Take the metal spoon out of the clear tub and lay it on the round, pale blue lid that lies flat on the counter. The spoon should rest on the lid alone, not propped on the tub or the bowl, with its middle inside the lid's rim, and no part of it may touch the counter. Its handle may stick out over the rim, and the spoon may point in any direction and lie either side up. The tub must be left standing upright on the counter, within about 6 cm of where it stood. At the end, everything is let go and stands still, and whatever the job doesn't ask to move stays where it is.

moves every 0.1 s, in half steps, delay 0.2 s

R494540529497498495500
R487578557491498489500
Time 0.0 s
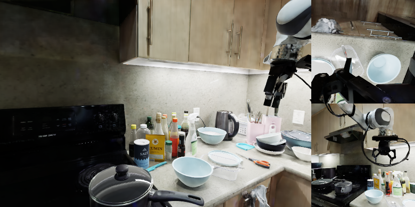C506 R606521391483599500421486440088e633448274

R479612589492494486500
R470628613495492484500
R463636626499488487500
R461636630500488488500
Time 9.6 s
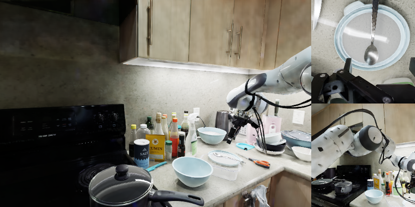C506 R613583471482597517433501425088e619490344

R515494459489504490500
R514496461490504492500
R512494465490504492500
R513490467490504492500
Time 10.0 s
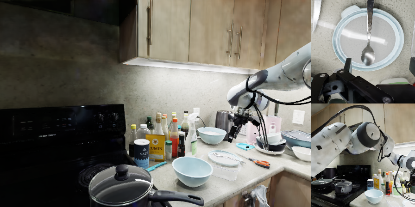C506 R614582469483597516433501426088e619488342

R509488472491504493500
R505490481495504496500
R503494489
R501500495
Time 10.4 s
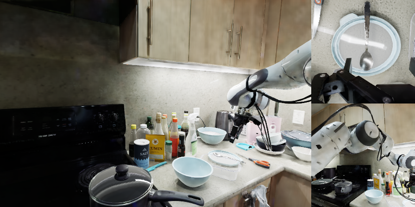C506 R615581465486598513432500427088e618486341

R500504500
R499504503
R500504504
R499502505
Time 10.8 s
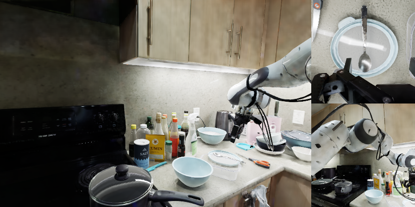C506 R615581464487598512431500427088e618485340

R499502505
R500502507
R500502507
R500502507
R500502507
R500502507
R500502507
R500502507
R500502507
R499502505
R500502504
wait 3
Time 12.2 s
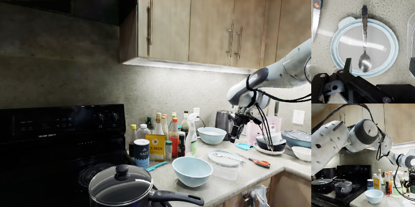C506 R615581465487598512432500427088e618485341

hold
hold
hold
hold
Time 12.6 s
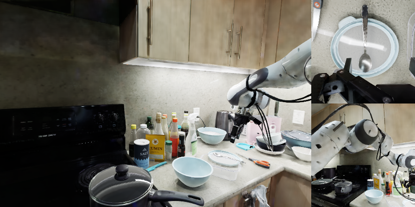C506 R615581465487598512432500427088e618485341

done
